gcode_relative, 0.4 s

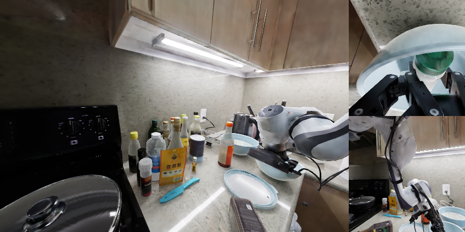R 491 -291 50, -7 -53 -85, 100 -9 -2, 38. Camera 378 394 393, 81 -54 -21, -55 -84 3

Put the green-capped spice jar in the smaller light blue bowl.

G91 G1 X0.3 Y-0.1 Z-0.5 A0.0 B0.0 C0.0 S0.4
